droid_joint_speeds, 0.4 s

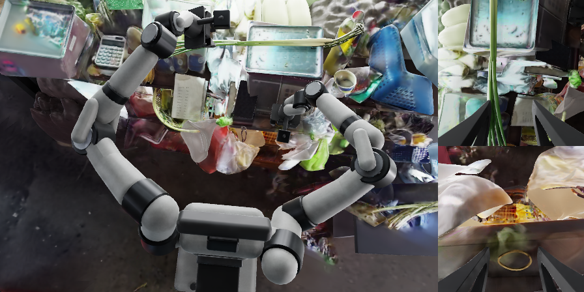R joints 44 148 62 -106 7 -50 -52, 427 -187 9, -2 1 -100, 9 100 1, 49. L joints -69 44 -28 -106 11 46 -77, 537 82 326, 33 -50 -80, -94 -10 -33, 43. Camera -43 12 1027, 33 2 -94, 10 -100 1

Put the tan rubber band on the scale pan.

[0.02, 0.01, 0.00, 0.00, -0.05, 0.01, 0.06, 0.50, 0.00, 0.00, 0.00, 0.00, 0.00, 0.00, 0.00, 0.52]
